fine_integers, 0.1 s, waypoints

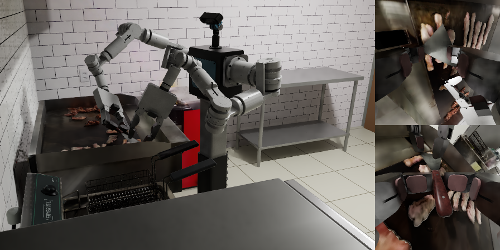R 613 -7 415, 14 83 -55, 85 19 49, 0. L 558 84 405, 43 -22 -88, 78 -40 48, 70. Base. Camera 1293 1547 1069, -54 -77 -34, -82 58 0
61287,-661,41526,-13035,-21173,-12430,5,55846,8434,40539,22974,14009,3660,7036,0,0,0

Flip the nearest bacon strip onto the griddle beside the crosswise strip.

61216,-525,42053,-13124,-20396,-11972,0,56497,8378,42593,22892,14025,3708,7039,0,0,-1
